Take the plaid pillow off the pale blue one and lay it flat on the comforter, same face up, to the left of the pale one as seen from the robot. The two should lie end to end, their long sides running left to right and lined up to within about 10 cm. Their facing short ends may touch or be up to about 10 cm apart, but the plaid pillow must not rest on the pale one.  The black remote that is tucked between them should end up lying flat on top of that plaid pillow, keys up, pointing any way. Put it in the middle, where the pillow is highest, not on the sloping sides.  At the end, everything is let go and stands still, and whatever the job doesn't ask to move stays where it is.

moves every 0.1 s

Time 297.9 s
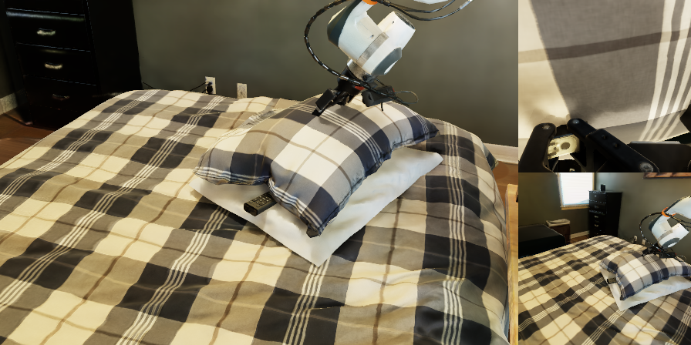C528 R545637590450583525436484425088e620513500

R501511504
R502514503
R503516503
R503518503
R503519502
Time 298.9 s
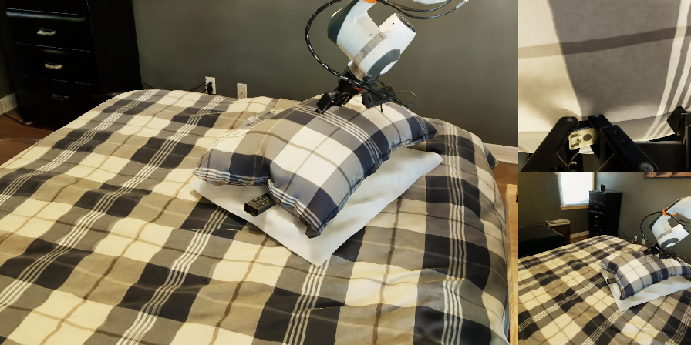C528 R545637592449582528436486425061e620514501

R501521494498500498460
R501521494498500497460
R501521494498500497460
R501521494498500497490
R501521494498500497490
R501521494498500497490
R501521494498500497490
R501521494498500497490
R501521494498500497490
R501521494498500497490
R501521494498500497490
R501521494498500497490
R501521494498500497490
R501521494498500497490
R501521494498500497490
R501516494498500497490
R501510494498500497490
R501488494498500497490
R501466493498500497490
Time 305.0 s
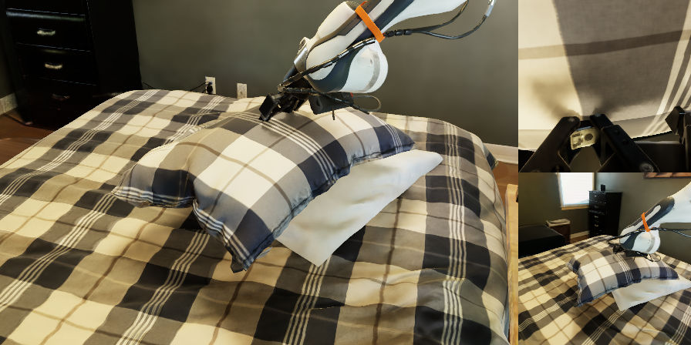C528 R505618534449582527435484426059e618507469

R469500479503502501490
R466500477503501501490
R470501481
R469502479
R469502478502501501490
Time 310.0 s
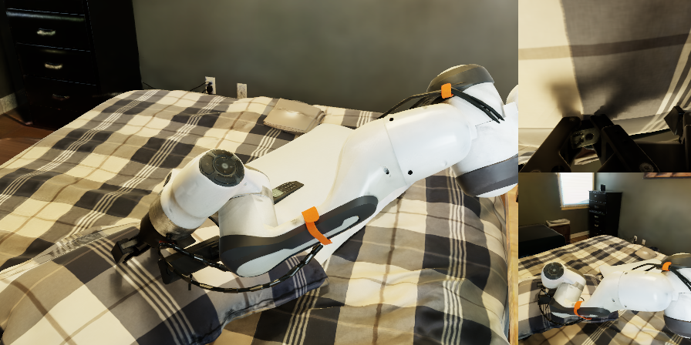C528 R438652450444576532434482427058e589580441

R502517509499500497519
R504517508499500496519
R504517508499500496519
R505518507499500496512
R506518506499500496500
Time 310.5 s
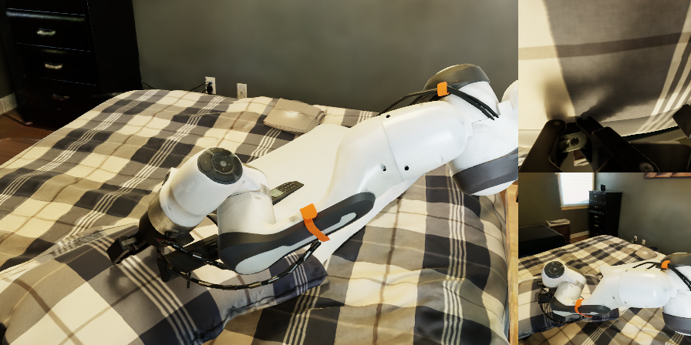C528 R437653451444577532434482427077e588580443

R506516505500500497500
R505514504501500497500
R505514504501500497500
R505514504501500497500
R505513504
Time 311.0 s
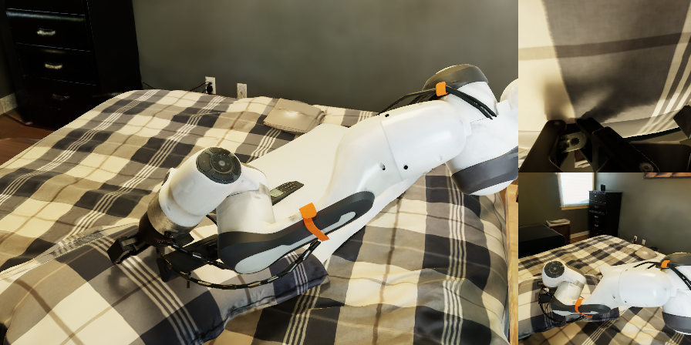C528 R437653451445577532434482427077e588580444

R505513504
R505513504
R505513504
R505513504
R505513504
R505513504
R505513504
R505513504
R505513504
R505513504
R505498504
R505484504
R514468516501496497500
R523453527502492497500
R533458534501488496500
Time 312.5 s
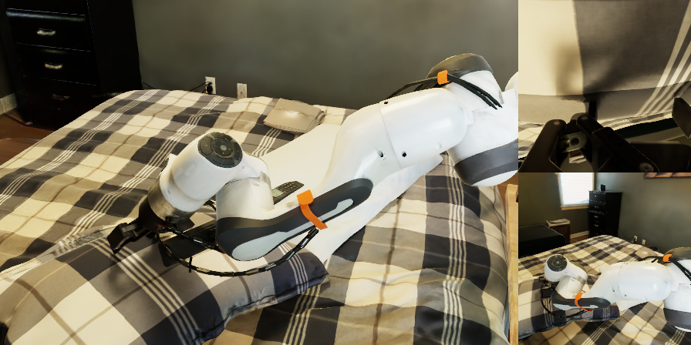C528 R437646456443576531437484424077e588573443

R543471535501486495500
R551485532500484494500
R547495521500487494500
R547498521500486495505
R546497523500484496505
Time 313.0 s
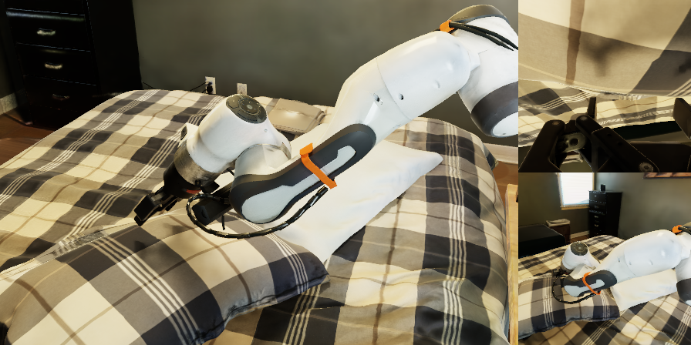C528 R446641469442578523450488414080e591553444

R546496529501483496500
R540494525500486497500
R541492526501486497500e513449539
R542493526501484497500
R546495529502482497500
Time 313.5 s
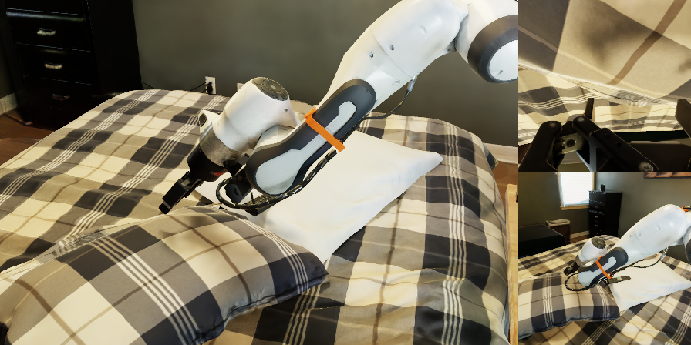C528 R455641481441580513466490407082e592540458

R541495525502485497500
R542495526503485497506
R543497525503484497506
R546499527503482497500
R541500523503486497500
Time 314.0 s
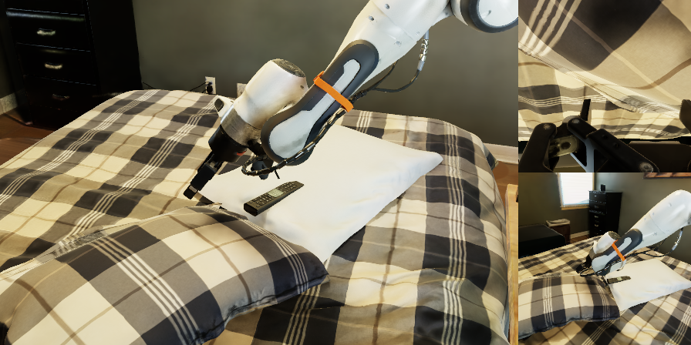C528 R463639492441581503482491402088e596532476

R542501526504486497500
R543502524504484497500
R546505525504482497500
R541505521503486497500
R543506523503485496500
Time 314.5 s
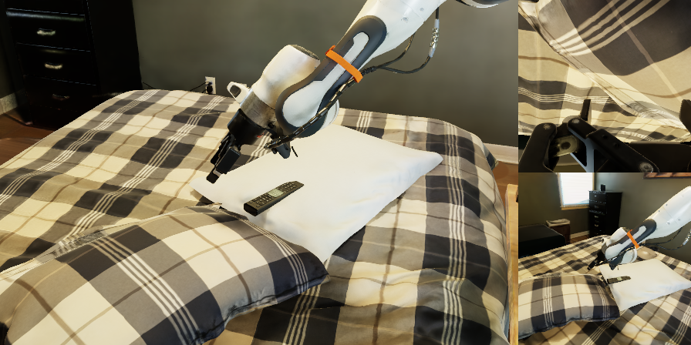C528 R472638505442581496499494400088e603527495

R544508521503484495500
R546508522503482494500
R541508517503485495500
R542510518503485495500
R542511518503484495500
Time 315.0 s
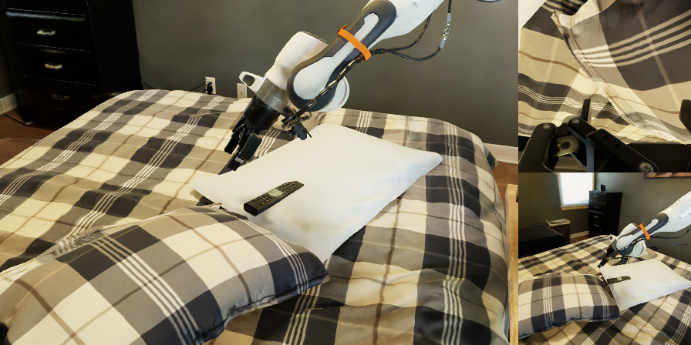C528 R483637519445583488518498402088e613526510

R544513520502482495500
R538513515502485495500
R538516516502485495500
R537519515502483495500
R538522517501481496500
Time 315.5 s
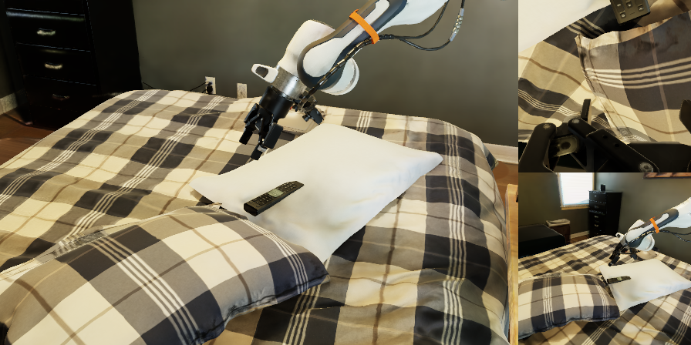C528 R494637531452585481536500407088e622525519

R531521512501485496500
R529525514500485497500
R526529514500483497500
R525532514500482497500
R520530511500485497500
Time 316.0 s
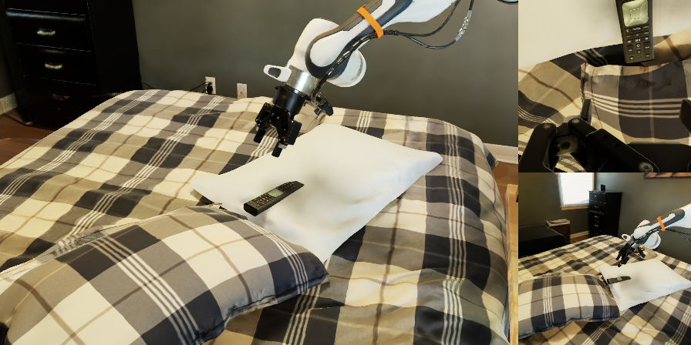C528 R505642542458588476552501415088e628528526

R514533504499487498500
R508534496499488498500
R505535491499488498500
R504534489499490498500
R504532490499491497500
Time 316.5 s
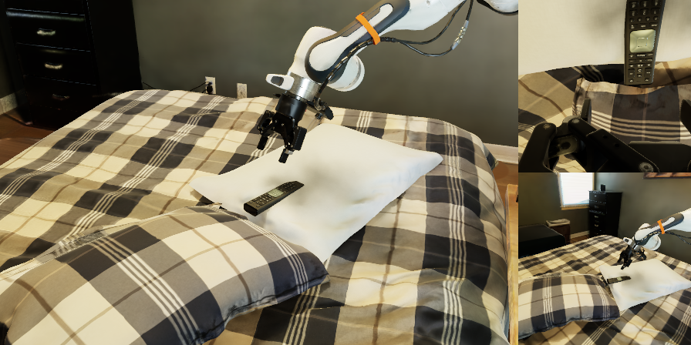C528 R507649546462588471562501422088e629534531

R504529491500492497500
R504526491500493497500
R504525491500494497500
R504525490500494497500
R504526490500494497500
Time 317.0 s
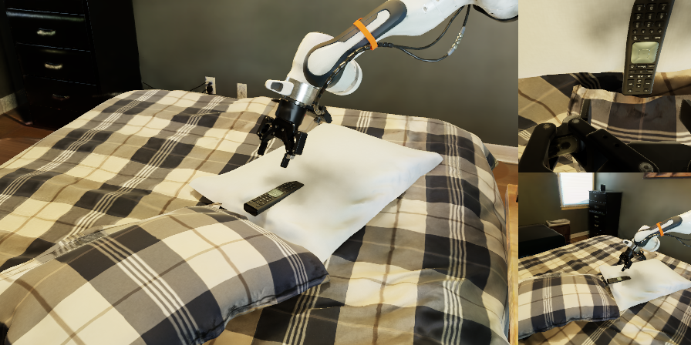C528 R508653547464588470566501425088e628537532

R504523489500494497500
R503521489500495497500
R503518488500496497500
R503516488500497498500
R503516487500497498500
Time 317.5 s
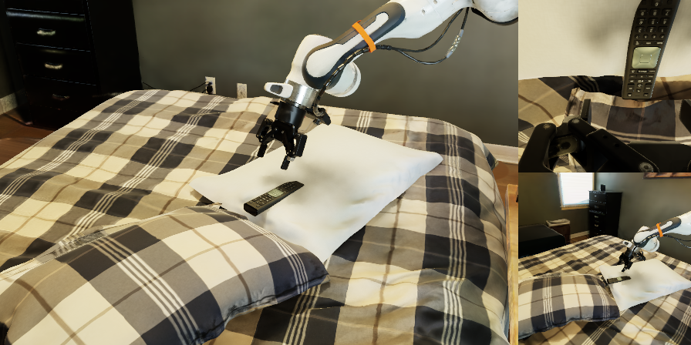C528 R508655547465588469568501427088e627539533

R503516487500497497500
R503514488500498498500
R502509492
R501504496
hold
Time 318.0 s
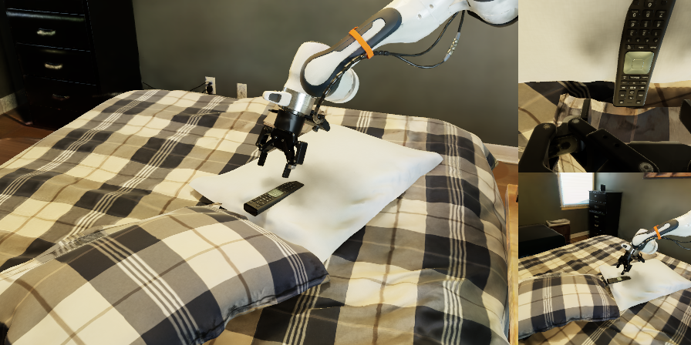C528 R509659543468589468570499429088e625540532

R501498501
R500498501
R500497501
R500498501
R501498501
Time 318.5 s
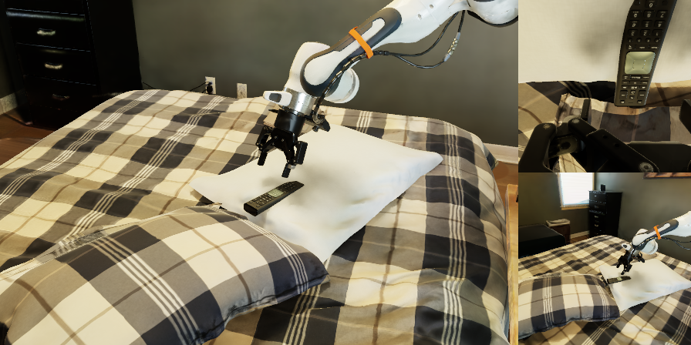C528 R508659544468589468569500428088e625540532

R501498500
R502498500
R502499499
R502499499
R501499498
R501499498
R501499498
R501499498
R501499499
hold
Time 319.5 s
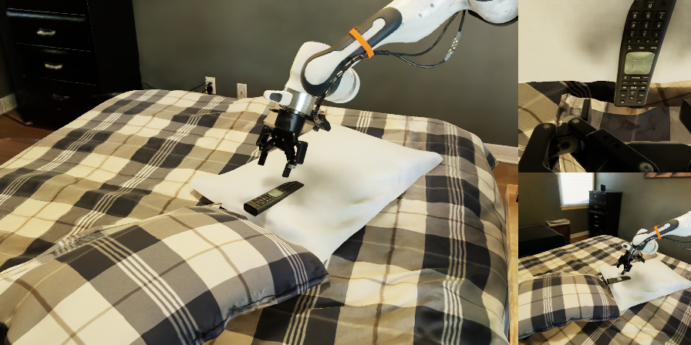C528 R509659544467589468569500428088e625540532

hold
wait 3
R501514496
R503527492500501500500
R504534491
R502538493500502500493
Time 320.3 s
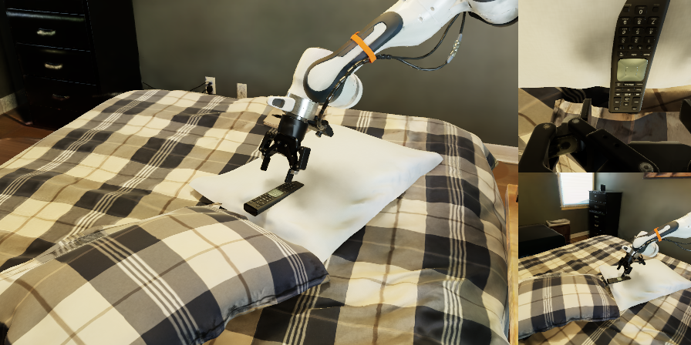C528 R511663542467589468569499427087e625541532

R499537497500501500493
R497533499501500500495
R495525501
R494521502
R493519503
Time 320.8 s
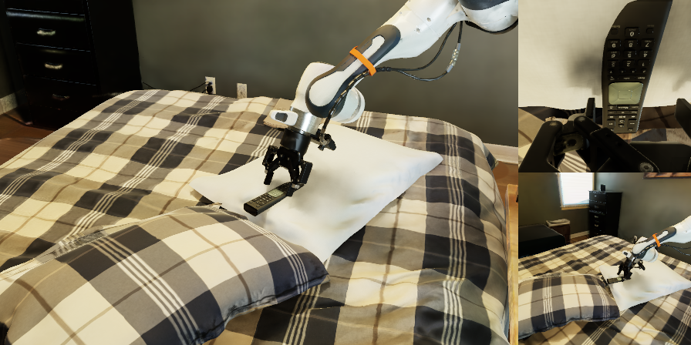C528 R512671540467589468568499427081e624545534

R492519504
R492519504
R492519505
R491520505
R491518505
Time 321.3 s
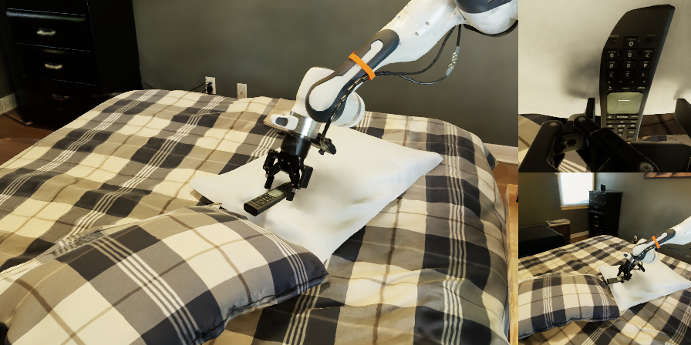C528 R512674540467589468568499427081e623546534

R491517505501499500494
R491515505501499500494
R491513506501499500492
R492513506
R492512505502499500492
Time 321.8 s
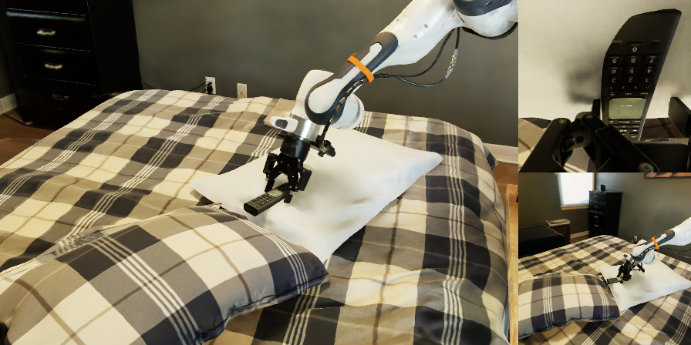C528 R512675540467589468568499427070e623548534

R492512504
R492512504502499499490
R493512504501499499494
R494511504501499499460
R496508503500500499460
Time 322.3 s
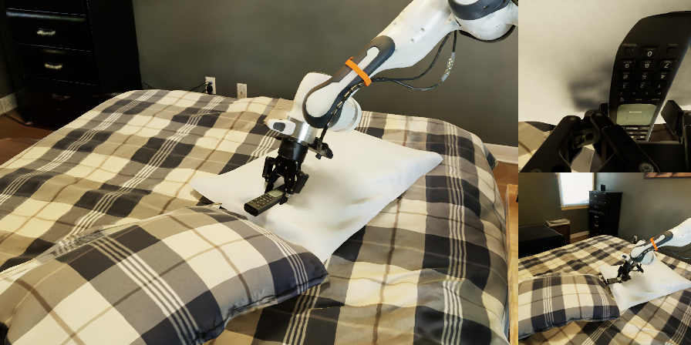C528 R510677541467589469568500427053e621550534

R498504502500500499460
R500505501500500499460
R502504500500500499460
R502503500500501499460
R502503500
R502503500
R502503500
R502502500
R502500500
R502498500
R502478500
R502458500
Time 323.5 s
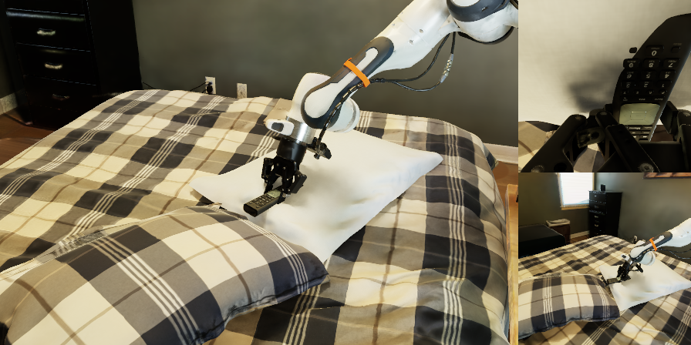C528 R510677541467589469569501427050e621549534

R501434499
R502413497
R507426495
R506425485498507498490
R504427476498513498490
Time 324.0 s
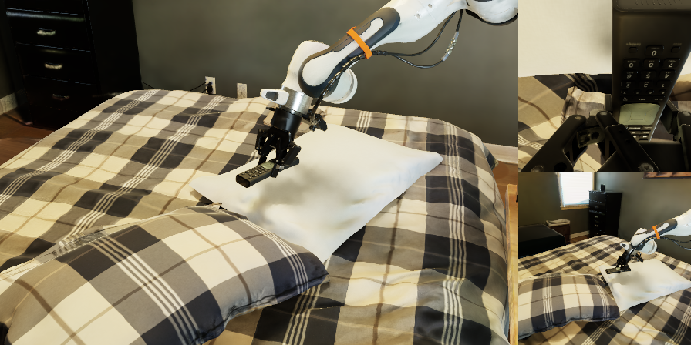C528 R505655543465589471567502425050e624538530

R493431460498517498490
R484433450499519498490
R480450448500518498490
R480465449500516498490
R483477456501515498490
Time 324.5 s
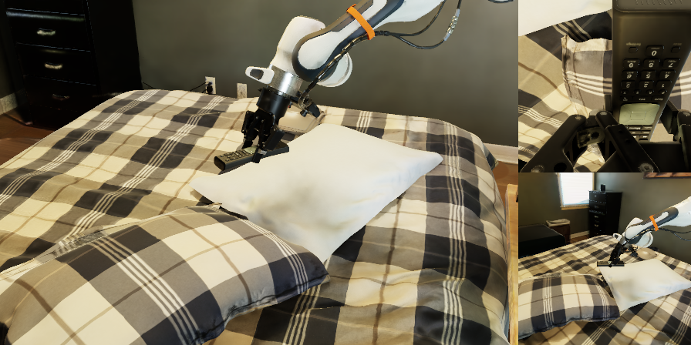C528 R494638526461589476552499415050e620527519

R491485471501513499490
R490489474501513499490
R488490474500513499490
R483490469500514500490
R485489473500512500490
